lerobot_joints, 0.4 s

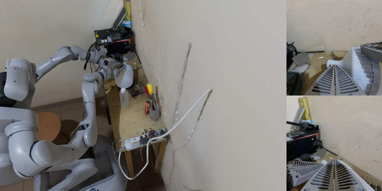R joints -23 17 -67 -81 35 -34 -43, 509 401 139, 74 55 -38, 59 -81 -1, 0. L joints 80 32 -39 -118 -28 43 -29, 510 474 76, 84 -13 -53, -16 -99 -1, 0. Camera 267 -576 1100, 23 56 -80, 93 -38 0
{"right_j1.pos": -22.7, "right_j2.pos": 17.2, "right_j3.pos": -66.8, "right_j4.pos": -81.5, "right_j5.pos": 35.3, "right_j6.pos": -34.3, "right_j7.pos": -42.8, "right_grip.pos": 0, "left_j1.pos": 79.7, "left_j2.pos": 32.2, "left_j3.pos": -38.7, "left_j4.pos": -117.8, "left_j5.pos": -28.0, "left_j6.pos": 43.5, "left_j7.pos": -29.4, "left_grip.pos": 0}

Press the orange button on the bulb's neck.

{"right_j1.pos": -22.9, "right_j2.pos": 17.1, "right_j3.pos": -66.9, "right_j4.pos": -81.1, "right_j5.pos": 35.7, "right_j6.pos": -35.0, "right_j7.pos": -42.7, "right_grip.pos": 0, "left_j1.pos": 83.7, "left_j2.pos": 30.8, "left_j3.pos": -43.1, "left_j4.pos": -121.8, "left_j5.pos": -29.2, "left_j6.pos": 44.8, "left_j7.pos": -30.8, "left_grip.pos": 0}
